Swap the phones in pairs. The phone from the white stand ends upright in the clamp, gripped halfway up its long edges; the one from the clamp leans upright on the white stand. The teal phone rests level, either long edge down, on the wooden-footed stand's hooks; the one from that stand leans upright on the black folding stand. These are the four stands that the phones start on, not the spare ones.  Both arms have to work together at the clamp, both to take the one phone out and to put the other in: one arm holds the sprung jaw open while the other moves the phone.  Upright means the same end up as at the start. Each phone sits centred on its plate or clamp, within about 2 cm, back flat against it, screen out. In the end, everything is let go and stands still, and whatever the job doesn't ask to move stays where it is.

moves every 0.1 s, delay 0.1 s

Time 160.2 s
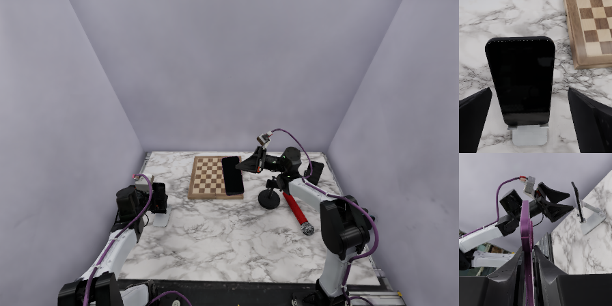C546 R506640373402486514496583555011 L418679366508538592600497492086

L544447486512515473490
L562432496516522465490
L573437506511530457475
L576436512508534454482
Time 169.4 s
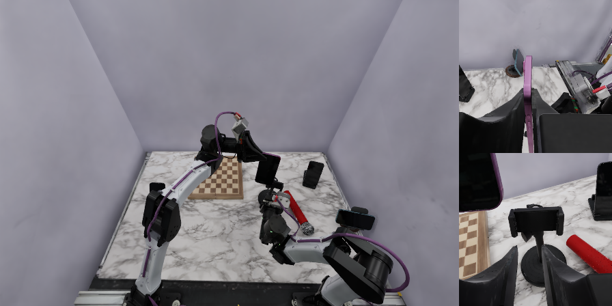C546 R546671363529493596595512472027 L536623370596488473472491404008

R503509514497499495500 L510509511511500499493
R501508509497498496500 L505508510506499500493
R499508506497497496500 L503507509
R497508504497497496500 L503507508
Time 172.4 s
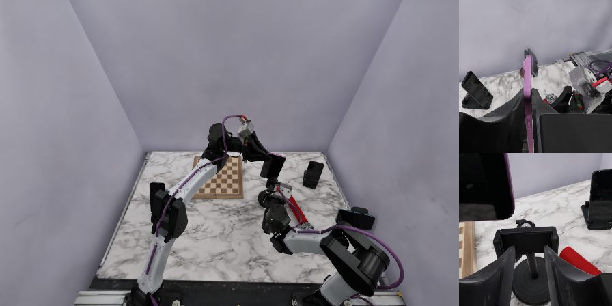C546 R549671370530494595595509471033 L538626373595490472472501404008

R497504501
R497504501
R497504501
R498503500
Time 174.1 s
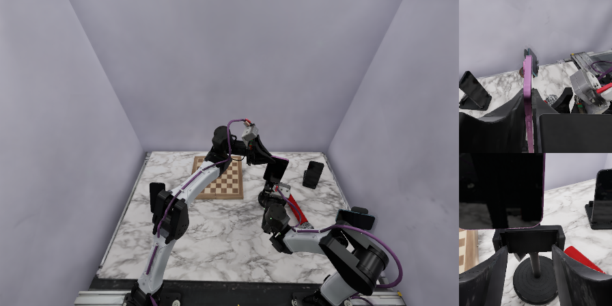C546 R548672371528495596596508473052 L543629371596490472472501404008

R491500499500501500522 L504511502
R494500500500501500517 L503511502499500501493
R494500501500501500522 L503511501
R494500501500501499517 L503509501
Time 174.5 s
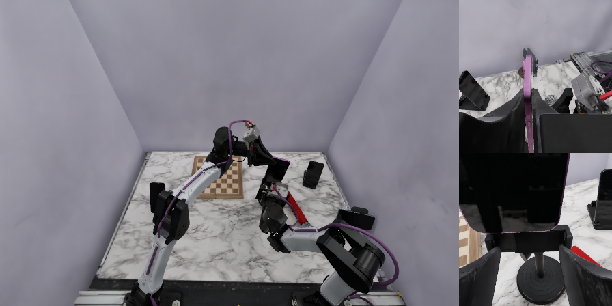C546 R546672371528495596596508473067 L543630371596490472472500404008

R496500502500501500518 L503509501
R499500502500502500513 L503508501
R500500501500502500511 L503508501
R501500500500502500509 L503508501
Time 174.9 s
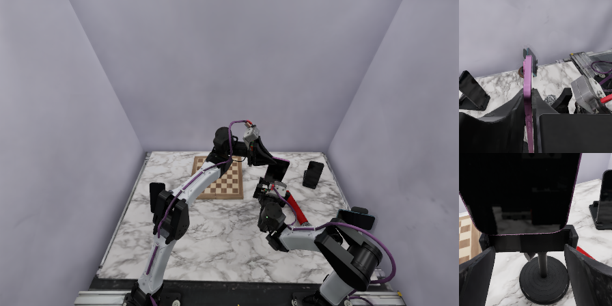C546 R545672372528494596596508473078 L543630371596490472472500404008

R501500500500501500509 L503507501
R501500500500501500509 L503506501
R501500500500501500509 L502505501
R501500500500501500509 L502505501
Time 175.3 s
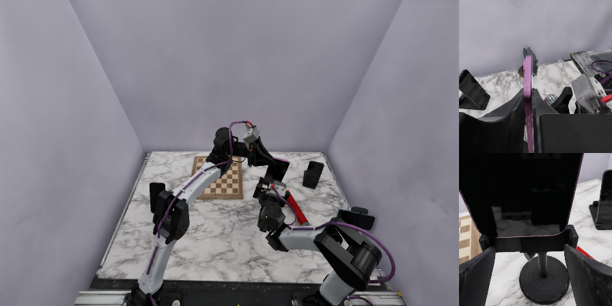C546 R545672372528494596596508472078 L543631371596490472472500404008

R501500500500501500509 L502504501
R500500500500501500509 L501504501
R500500500500501500509 L501504501
R500500499500501500509 L501503501
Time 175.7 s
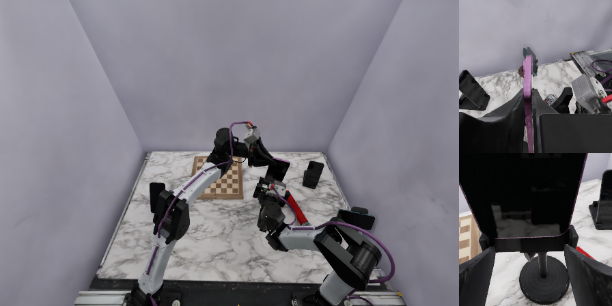C546 R544672372529494596596508472078 L543632371596490472472500404008

R500500499500500500509 L500502501
R500500499500500500509
R500500499500500500509
R500500499500500500509
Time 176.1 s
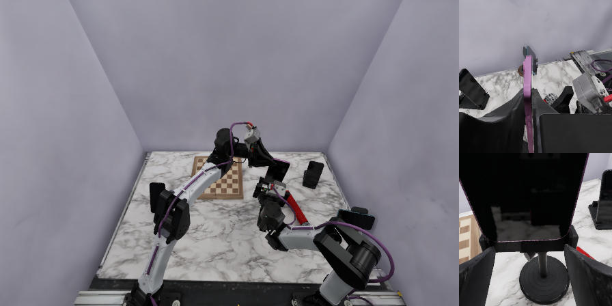C546 R544672372529494596596508472078 L543632372596491472472500404008

R500500499500500500509
R500500499500500500509 L500500501
R501500499500500500509 L499502502499500500493
R501500499500500500509 L499504504
R500500499500500500509 L498507506498500500493
R500500499500500500509 L497510508497500501493
R501500499500500500509 L496511509496499501493
R501500499500500500509 L495512509496499501493
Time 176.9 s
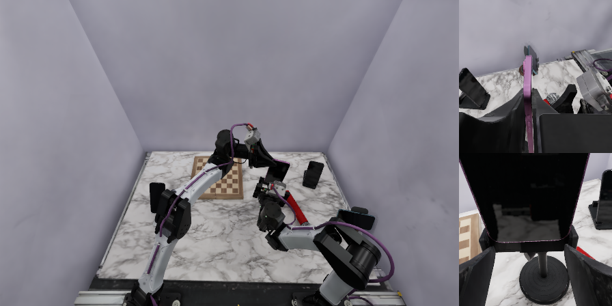C546 R544672372529494596596508472078 L544635373596490472472500404008

R500500499500500500509 L494512509496499500493
R501500499500500500509 L494516509495499501493
R501500499500500500509 L494520509494499501493
R500500499500500500509 L493525509493499501493
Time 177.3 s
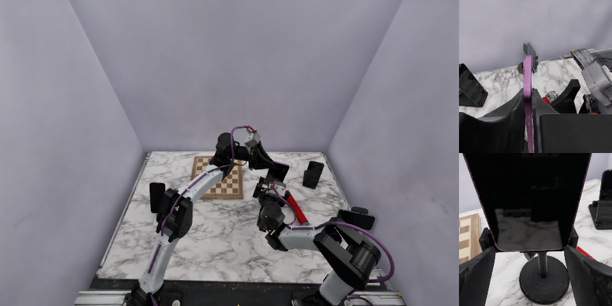C546 R545672372529494596596508472078 L544640374596490472472497404008

R500500499500500500509 L494527509493499501493
R500500499500500500509 L494530508492499502493
R500500500500500500509 L494530508492499502493
R500500500500500500509 L494527508492499502493
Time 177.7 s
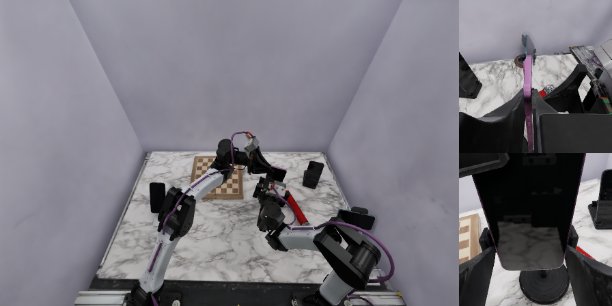C546 R545672372529494596595508471078 L544650375596490473472490404008

R500500500500500500509 L494524509493498501493
R500500500500500500509 L494515510495498501493
R500500500500500500509 L495508510497499500493
R500500500500500500509 L497504509497499501493
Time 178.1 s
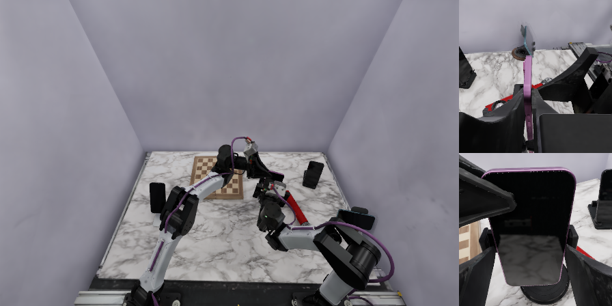C546 R545672372529494595595508471078 L544657376596490474473485405008

R500500500500500500509 L499503509496500501493
R500500500500499500509 L499499510496500501493
R500500500500499500509 L499496511497500501493
R499500500500499500509 L500495507498500500493
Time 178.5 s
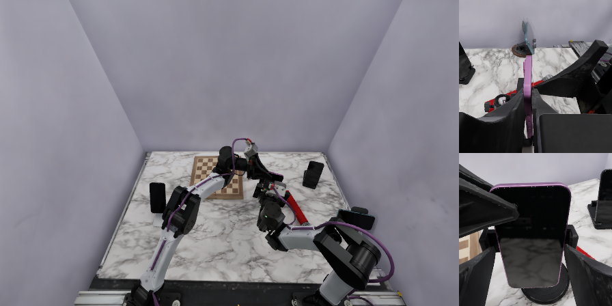C546 R545672372530494595595508471078 L544660378596490474473483405008

R500500500500499500509 L502496504
R500500500500500500509 L501495503
R500500500500500500509 L499495504
R500500500500500500509 L498494505
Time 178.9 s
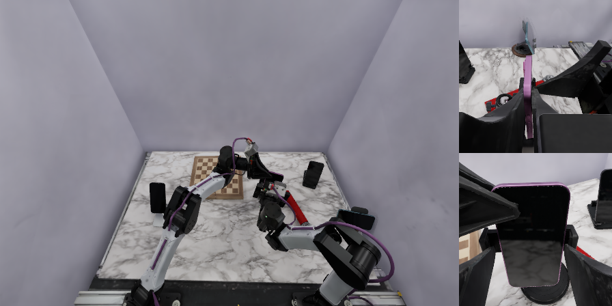C546 R545672372530494595595508471078 L545660378596490474473481406008

R500500500500500500509 L498493505
R500500500500500500509 L498493505
R500500500500500500509 L498493505
R500500500500500500509 L498493505
R500500500500500500509 L499494503
R500500500500500500509 L500496502
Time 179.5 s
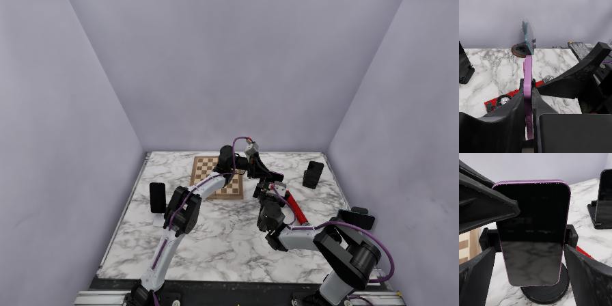C546 R545672372529494595595508471078 L545659379596490474473481406008

R500500500500500500509
R500500500500500500509
R500500500500500500509
R500500500500500500509
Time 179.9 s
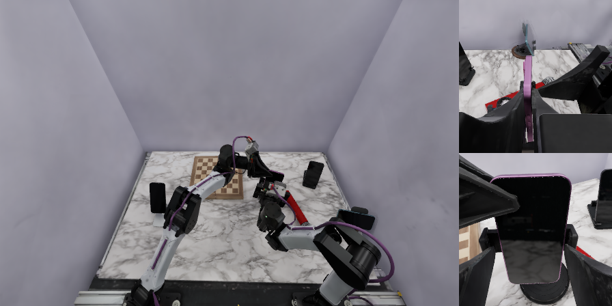C546 R545672372529494595595508471078 L545659379596490474473481406008

R500500500500500500509 L500501502
R500500500500500500509 L500501504
R500500500500500500509 L500501504
R500500500500500500509 L500501503
R500500500500500500509 L500501503
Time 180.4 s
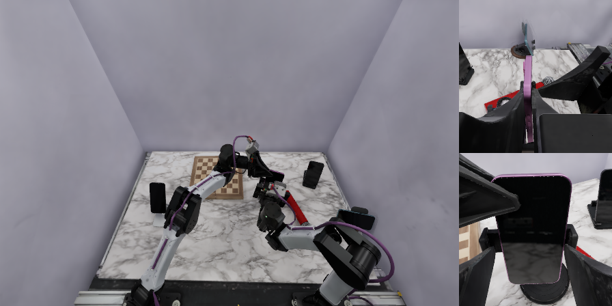C546 R545672372529494595595508471078 L545659379596490474472479406008

R500500500500500500509 L499501503
R500500500500500500470 L499501502
R500500500500500500470 L499501502
R499500500500499500478 L499501502
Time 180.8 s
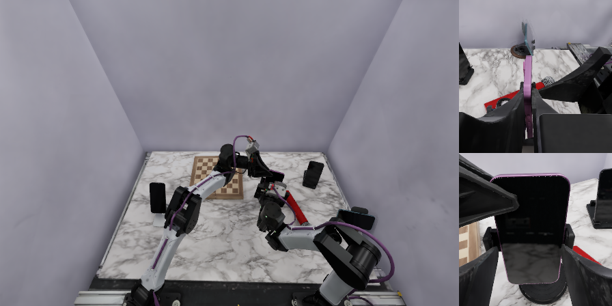C546 R546672372531495595595508469050 L545659379596490474473480406008

R496499501
R497499501
R497499501
R498499501
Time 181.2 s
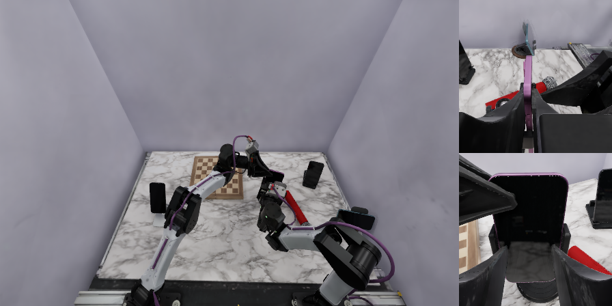C546 R545672372530495595595508471049 L545659379596490474473480406008

hold
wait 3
R501499498
R502498495
R502496490501501500500
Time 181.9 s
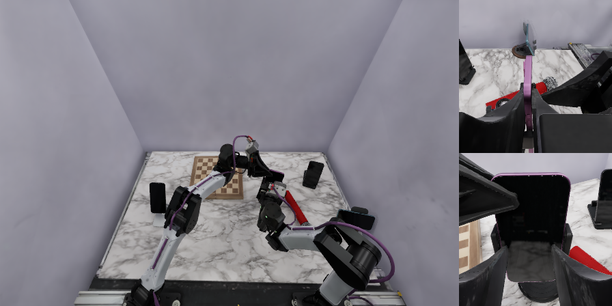C546 R545672372529494596596508472049 L545659380596490474473480406008

R502496485501502501500
R500499479500502500500 L500500500501501500531
R500499475 L500500500501501500531
R497493476499499497500 L500501500500501500527
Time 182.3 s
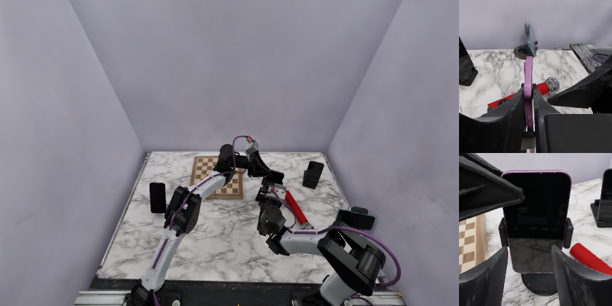C546 R542671367526494596596509475049 L545658380596489475474484405036

R493488478497496495500 L500503498497502502500
R495474490498493495500 L495504498497502502500
R497467500499492496500 L491503499498502502500
R498472507499493496500 L486501499498502502500
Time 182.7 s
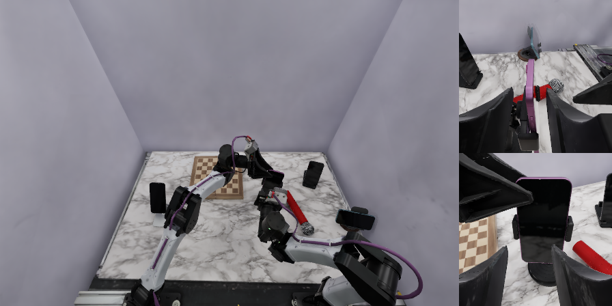C546 R540664362520493598598510480049 L545658381596489476474486404038

R495476511500494497500 L483498498499503501500
R496489510499496497500 L480499496498504502500
R497497508498498497500 L479497494498505502500
R499499506 L474498494498504502500
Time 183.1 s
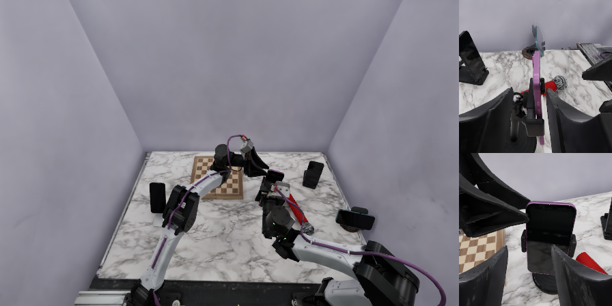C546 R539658363513493599599508487049 L540658384597488477476487404038

R500496505 L470497495497504502500
R501494505 L466485499497499501500
R501493505 L464469503497495499500
R501493504 L468449502496488498500
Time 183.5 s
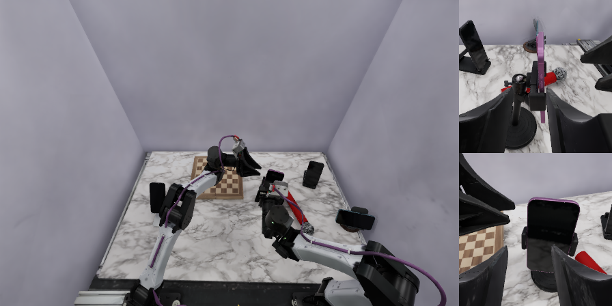C546 R538658364513494599599506487049 L530662387597488481479483404038

R501497503 L472427501497483496500
L478415497499480495500
L481413497502478494500
L488437495501483496500
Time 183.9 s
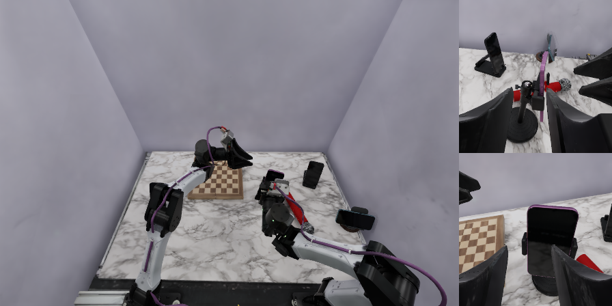C546 R539657364514493599599507487049 L523644389599484495493485401038

L495462495498489498500
L500487497495494500500
L501500498493498501500
L501501496494499501500
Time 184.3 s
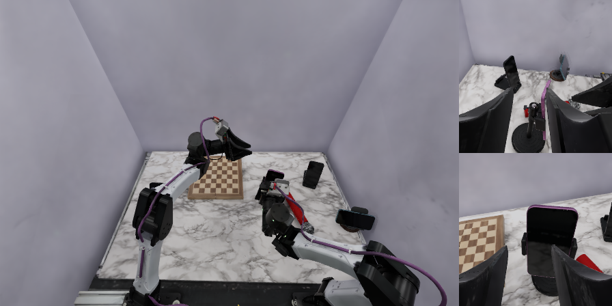C546 R539657364514493599599507487049 L520631389598480507505488401038

L500498494496500501500
L501498493496501501500
L500498493496501501500
L500497493497501501500
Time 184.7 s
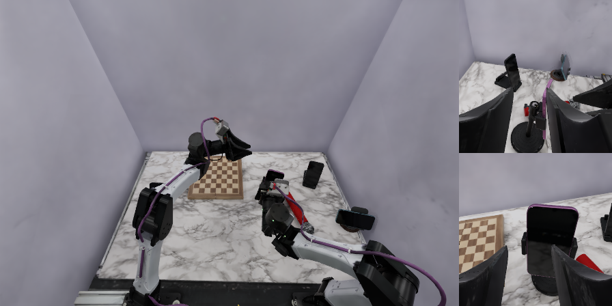C546 R539657364514493599599507487049 L520632390598480508506486401038

L499494493
L499491493
L500492495
L501496497
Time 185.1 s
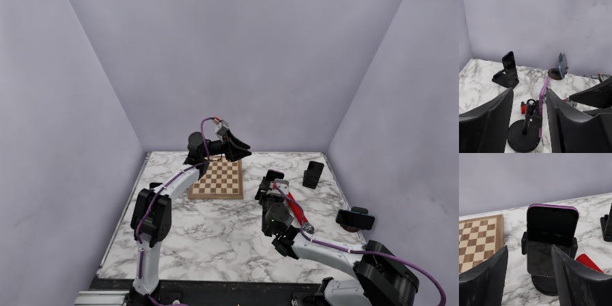C546 R539657364514493599599507487049 L520630388598481509506485401038

L502502499
L502504500
L502503500
L502504500
L501503500
L502503500
L501503500
L501503501
L501503501
L501503501
L500503501
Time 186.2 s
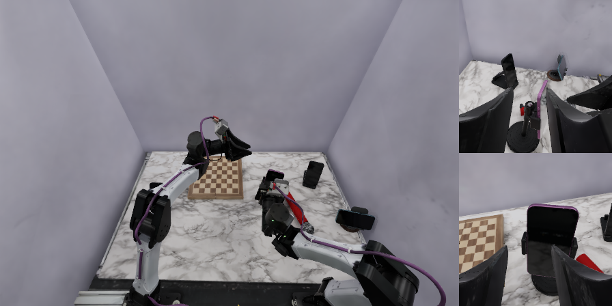C546 R539657364514493599599507487049 L520630388598481508506485401038

L500503501
L501503501
L501503501
L500503501
L500503501
L500502501
L500502501
L500502501
L500502501
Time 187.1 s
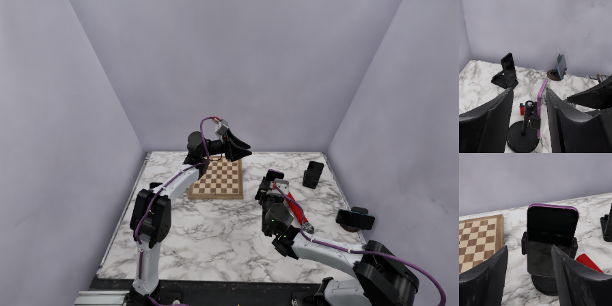C546 R539657364514493599599507487049 L520630388598481508505485401038

done
